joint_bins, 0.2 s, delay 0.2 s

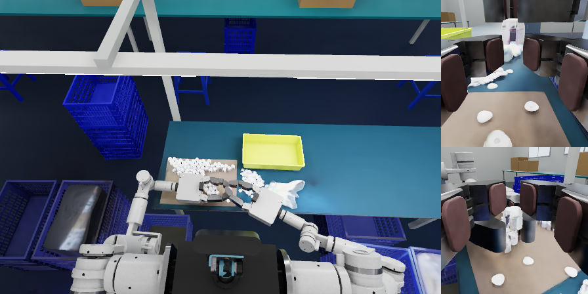R joints 115 -48 13 111 65 14 151, 462 2 132, 47 88 -1, 88 -47 -4, 22. L joints -104 -93 93 -78 -87 89 88, 456 -14 85, -3 -100 -2, -100 3 -3, 25. Camera -89 2 1332, 55 3 -83, 4 -100 -1

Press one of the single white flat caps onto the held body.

126 127 132 128 130 124 126 56 128 128 128 128 128 128 128 63
